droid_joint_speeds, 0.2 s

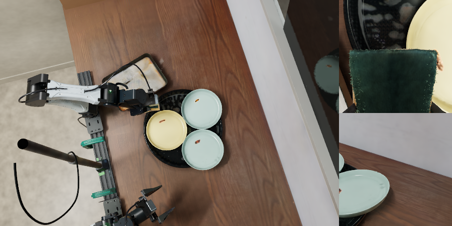R joints 1 0 1 -3 -17 -11, 236 -198 195, 96 29 -4, 29 -94 19, 91. L joints -16 59 34 -32 -4 -7, 258 195 114, 55 -6 -84, -12 -99 0, 43. Camera 266 -142 1458, 5 20 -98, 97 -26 0

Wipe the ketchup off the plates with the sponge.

[0.00, 0.00, 0.00, 0.00, 0.00, 0.00, 0.00, -0.43, 0.60, 0.25, 0.34, 0.20, 0.28, 1.00]
